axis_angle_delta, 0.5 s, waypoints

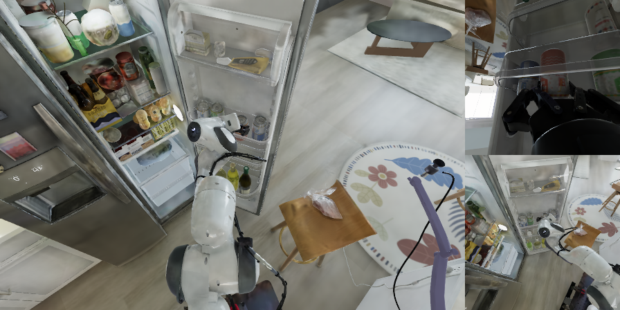R 774 -399 1161, 41 -71 -58, 87 50 0, 67. Camera 119 -88 1926, 54 -22 -81, -38 -93 0

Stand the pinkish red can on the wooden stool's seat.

position: -0.9 0.4 9.0; rotation: -0.27 -0.04 0.96 0.5; gripper: 2.6
